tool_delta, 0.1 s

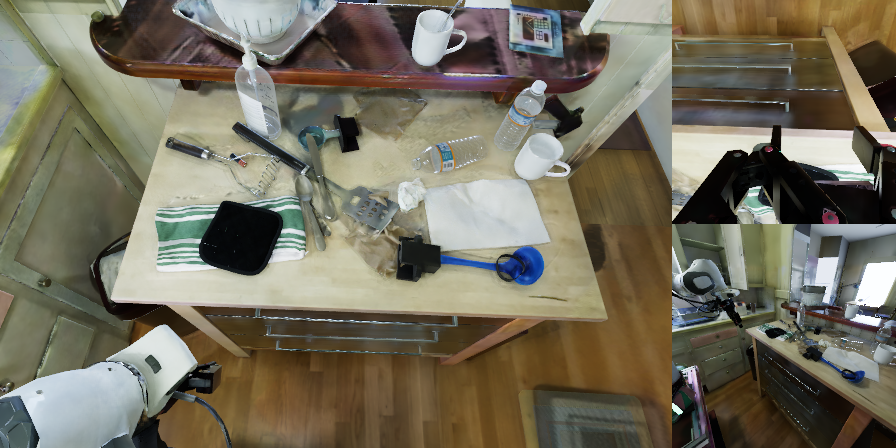R -221 651 80, 8 95 29, -100 7 5, 64. Camera 802, 1 89 46, 100 -1 0

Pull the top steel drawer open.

R511418530487488537491
